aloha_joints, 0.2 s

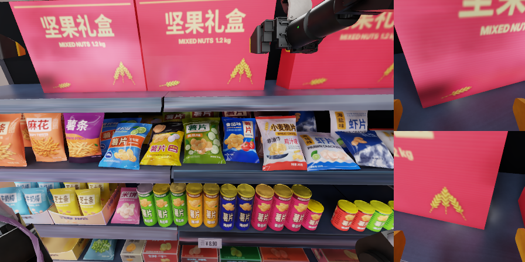R joints 14 68 77 -23 -1 0, 375 -188 133, 94 24 -24, 25 -97 -1, 93. L joints 55 106 115 -39 69 27, 375 551 138, 94 -28 -17, -29 -96 1, 93. Camera -132 -7 111, 91 5 -40, 4 -100 -2
[0.963, 1.841, 2.012, -0.686, 1.212, 0.475, 1.00, 0.242, 1.183, 1.347, -0.404, -0.011, 0.000, 1.00]

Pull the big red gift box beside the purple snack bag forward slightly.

[0.963, 1.838, 1.996, -0.667, 1.197, 0.460, 1.00, 0.242, 1.183, 1.347, -0.404, -0.011, 0.000, 1.00]
